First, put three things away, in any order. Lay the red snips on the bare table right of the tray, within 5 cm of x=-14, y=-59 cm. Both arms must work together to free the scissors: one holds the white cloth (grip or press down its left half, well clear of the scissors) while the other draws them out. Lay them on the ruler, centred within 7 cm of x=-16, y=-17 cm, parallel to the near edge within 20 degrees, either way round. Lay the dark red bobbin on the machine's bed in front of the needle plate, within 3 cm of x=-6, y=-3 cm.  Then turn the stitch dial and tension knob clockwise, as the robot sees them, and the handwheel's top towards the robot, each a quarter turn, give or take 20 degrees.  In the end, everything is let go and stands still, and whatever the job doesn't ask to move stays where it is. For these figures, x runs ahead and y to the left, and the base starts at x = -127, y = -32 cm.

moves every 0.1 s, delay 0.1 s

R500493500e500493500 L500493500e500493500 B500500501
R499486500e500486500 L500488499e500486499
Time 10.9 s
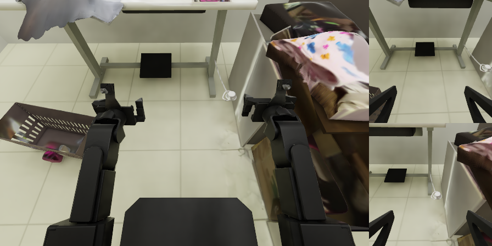C560 R565606338500535594600499500100e576606218 L453610337503537593600498497099e440607217

R499479500e500479500 L500482499e500479499
R500473500e500474500 L500476499e501473499
R500469500e499469500 L500471499e500469499
R500465500e499465500 L500467499e500465499
R499461500e500461500 L501463499e501461499
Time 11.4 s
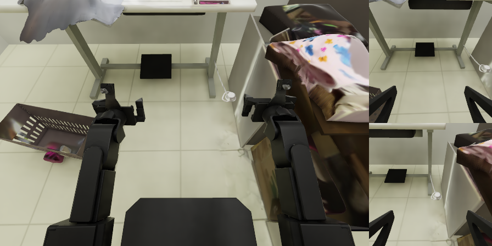C560 R563610338499535594600499501100e575610218 L451613336503538593600498498099e439610216

R499456501e499458500 L501460500e501457499
R500452502e499453500 L500459501e501453499
R500452503e499449499 L500459501e501449499
R500451503e499445499 L500457502e501445499
R500451502e499441497 L500457502e501441498
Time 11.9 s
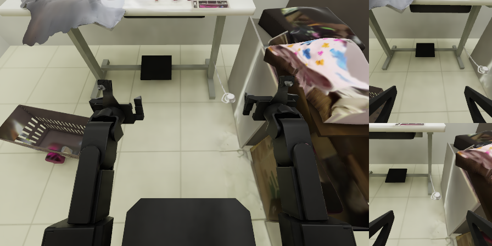C560 R563605337501537593600499500100e574608218 L451608336503539592600498498099e438608217

R499451502e499437496 L501457503e502437497
R499452502e498434495 L502457503e502434496
R499459502e497437493 L502464502e503437495
R499466502e495440492 L503471502e503440493
R499465501e495436491 L502471501e504436492
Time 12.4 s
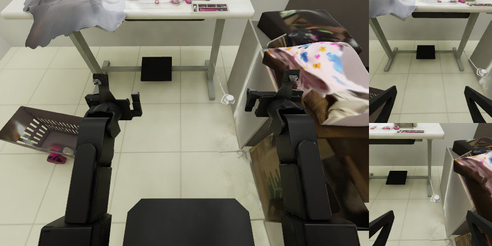C560 R565596337502536593600499498100e575604219 L452599337503538593600498497099e438604219

R500470501e495439491 L502474501e504439493
R500465501e495435491 L502470501e504435493
R500468501e495438491 L502473501e504438493
R500464501e495434491 L502469501e504434492
R500467501e495437491 L502472501e504437493
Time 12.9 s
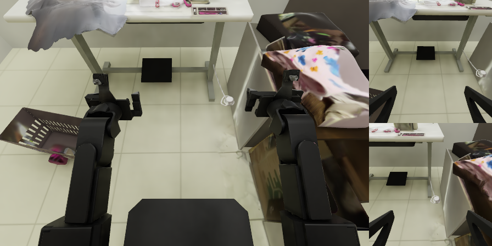C560 R563603336501536593600499500100e575610218 L450606335502538593600498498099e437611217

R500469502e495440491 L502475501e504440492
R500466501e495436491 L502471501e504436493
R500470501e495439491 L502475500e504439492
R500465501e495435491 L502470501e504435492
R500469501e495438491 L502474501e504438493
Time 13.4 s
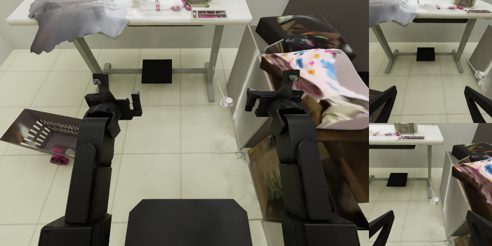C560 R565601338501536593600499499100e576608220 L452604337503537593600498498099e438608219

R500464501e495434491 L502469501e504434493
R500467501e495437491 L502472501e504437493
R500469501e495440491 L502475501e504440492
R500466501e495436491 L502471501e504436492
R500470501e495439491 L502475501e504439492
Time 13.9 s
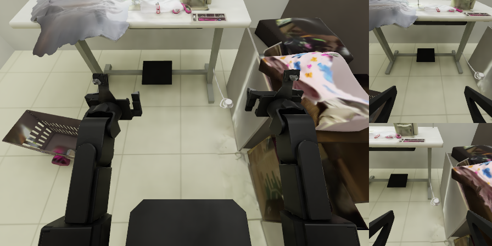C560 R566602339499535594600499502100e580609222 L453605336501537593600498500099e442610218

R500465501e495435491 L502470501e504435493
R500469501e495438491 L502473501e504438493
R500464501e495434491 L502469501e504434493
R500467501e495437491 L502473501e504437492
R500469501e495440491 L502475501e504440492
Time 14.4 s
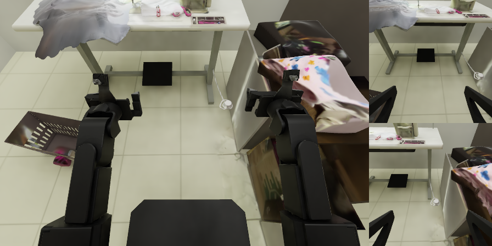C561 R562600338500536593600499500100e575607220 L450603336502538593600498499099e437608218

R500466501e495436491 L502472501e504436493
R500470501e495439491 L502474501e504439493
R500465501e495435491 L502470501e504435493
R500469501e495438491 L502474501e504438492
R500464501e495434491 L502469501e504434493
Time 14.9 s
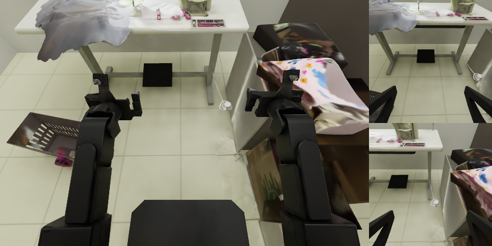C560 R565601338502536593600499499100e575609220 L452604338503538593600498497099e438609220

R500467501e495437491 L502473501e504437493
R500469501e495440491 L502476501e504440492
R500466501e495436491 L502472501e504436493
R500470501e495439491 L502475500e504439493
R500465501e495435491 L502471501e504435493
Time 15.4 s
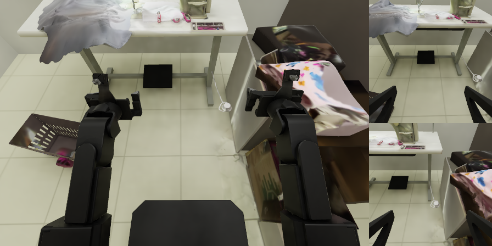C560 R563600338501535593600499500100e575607220 L450602336502537593600498498099e437607218

R500469501e495438491 L502474501e504438493
R500464501e495434491 L502469501e504434493
R500467501e495437491 L502473501e504437493
R500469502e495440491 L502475501e504440492
R500468501e495438491 L502474501e504438492
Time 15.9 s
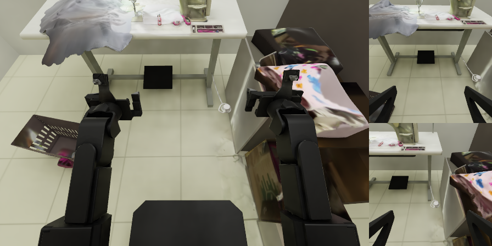C561 R563596339499536593600499501100e577603221 L450599336501538593600498500099e439604218

R500472501e495441491 L502477501e504441493
R500475501e495444491 L502480501e504444493
R500479500e495447491 L502484500e504447493
R500482500e495450491 L502486499e504450492
R500485500e495453492 L502486499e504453493
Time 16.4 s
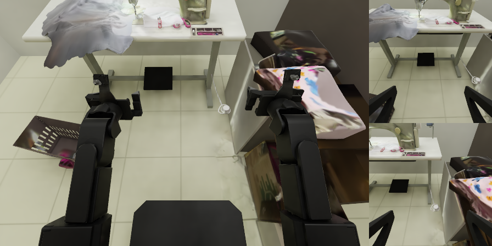C561 R565602339500533594600499500100e577611221 L453607338503536593600498498099e440611219

R500487499e496456492 L502487499e504456494
R500486499e496459492 L501487499e504459494
R500486498e496462493 L501486498e503462494
R500486498e496465494 L500486498e503465494
R499484499e496468495 L500485498e502468495
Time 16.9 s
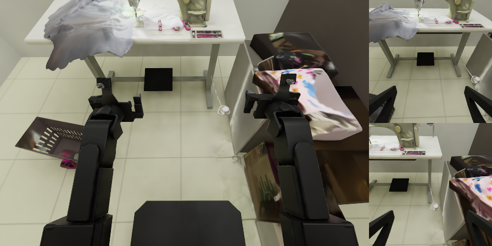C559 R560600342498534594600499503100e575604223 L448604339501537593600498500099e437605219

R500483500e497471497 L500485499e502471497
R499483500e497474498 L500483499e502474498
R500483500e498477498 L500483500e502477498
R500484500e498480499 L501483500e502480499
R500485500e499483499 L501485500e502483499
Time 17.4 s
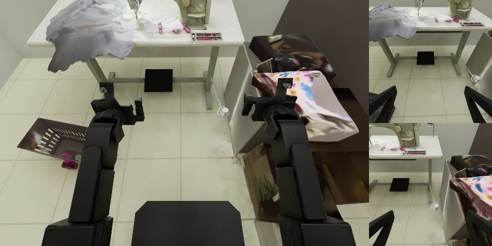C560 R562606340498535594600499502100e575607220 L450610337502538593600498499099e439607217

R500487500e499486499 L500487500e501486499
R500490500e499489499 L500490500e501489499
R500493500 L500493500
R500494501 L500495501
R500495501 L500497501
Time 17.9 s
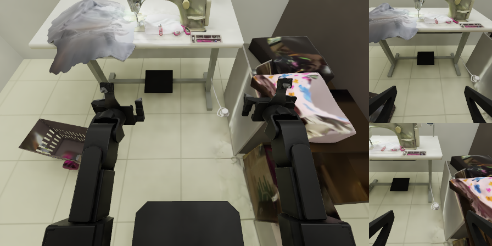C560 R565612338499536593600499501100e577612219 L453616336502538592600498498099e441612216

R500495501 L500497501
R500495501 L500497501
R500495501 L500497501
R500496501 L500498501
R500497500 L500498501
R500498500
L500498500
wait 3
B505501501
B510502502
B515502502
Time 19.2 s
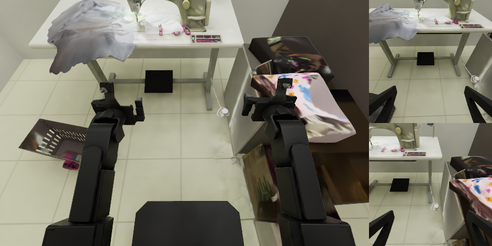C560 R565611339499535594600499501100e577612219 L453615336502538593600498498099e441612217

B519503502
B520503503
B521504503
B520504503
B520504502
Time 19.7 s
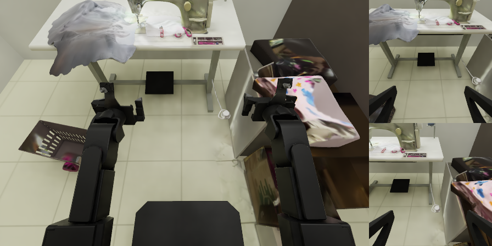C561 R563608339499535594600499501100e575608219 L451612337502538593600498498099e439609217

B520504502
B520504503
B521504503
B521504503
B521504503
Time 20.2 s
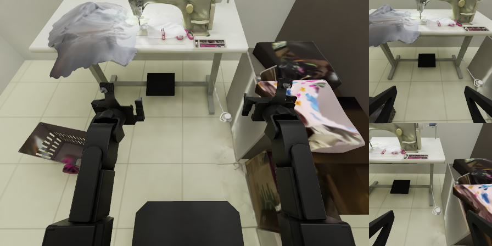C560 R563607338500535594600499501100e574608218 L451611337503538593600498498099e438608217

B520504503
B520504502
B520504502
B520504502
B520504503
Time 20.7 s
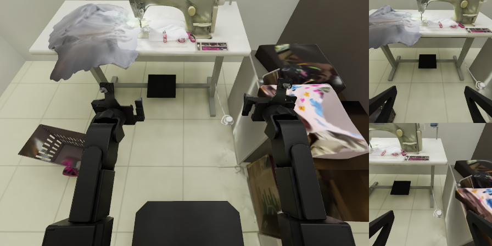C560 R559604337499535594600499502100e572604217 L448608334502538593600498499099e436605214

B520504503
B520504503
B521505503
B521505503
B521505502
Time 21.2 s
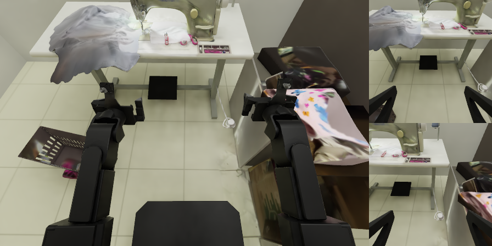C560 R564610338500535594600499500100e575611218 L452614337503538593600498497099e439611217

B520504502
B520504502
B520504503
B520504503
B520504503
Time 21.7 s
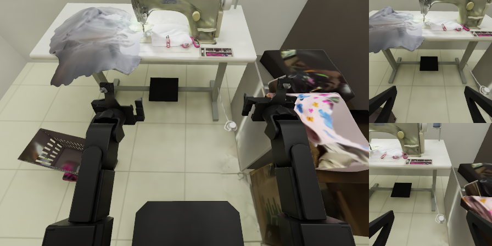C560 R563606339500535594600499501100e575607218 L451610337503538593600498498099e439607217

B520504503
B520504503
B521504502
B521504502
B521504503
